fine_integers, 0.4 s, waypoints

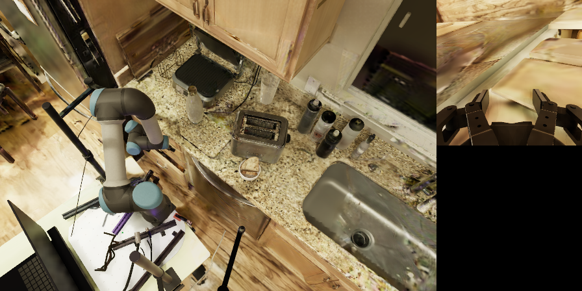R 329 262 -189, 36 -59 -72, 15 80 -58, 59. Camera -110 -497 1435, 35 30 -89, 65 -76 0
32936,26175,-18865,327,25958,-8825,5885

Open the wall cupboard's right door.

30612,26223,-18213,332,25952,-8845,3377
